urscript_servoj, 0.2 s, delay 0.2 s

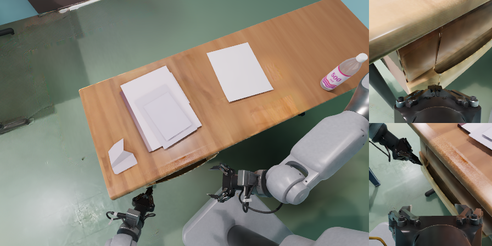R joints 2 35 -76 136 91 -24 51, 324 -30 243, 44 38 -81, 65 -76 0, 87. L joints -4 -35 84 -87 -61 -1 12, 474 151 102, 35 -60 -71, -86 -51 1, 0. Camera 358 78 1024, 24 -24 -94, -68 -73 1
servoj([0.0364, 0.6092, -1.3192, 2.3659, 1.5847, -0.4239, 0.8876]) # right
rq_move(1) # right
servoj([-0.0745, -0.6131, 1.4736, -1.5121, -1.0720, -0.0238, 0.2139]) # left
rq_move(255) # left

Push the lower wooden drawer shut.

servoj([0.0380, 0.6095, -1.3207, 2.3660, 1.5852, -0.4229, 0.8876]) # right
rq_move(0) # right
servoj([-0.0903, -0.5120, 1.4862, -1.6284, -1.0354, -0.0261, 0.1969]) # left
rq_move(139) # left
